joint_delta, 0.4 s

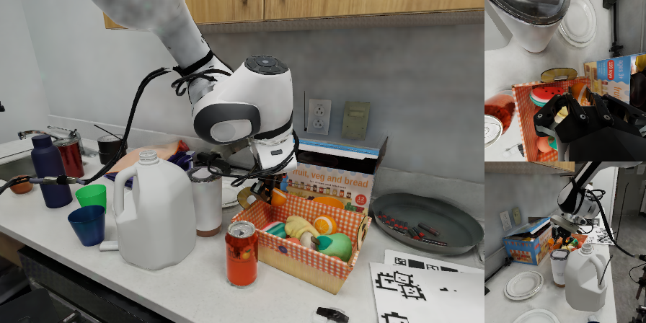R joints 3 23 1 -121 42 162 47, 656 41 112, 36 23 -91, 91 13 39, 37. Camera 178 -348 448, 64 67 -38, 72 -70 -1

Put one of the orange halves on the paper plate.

R507447505479494475499463
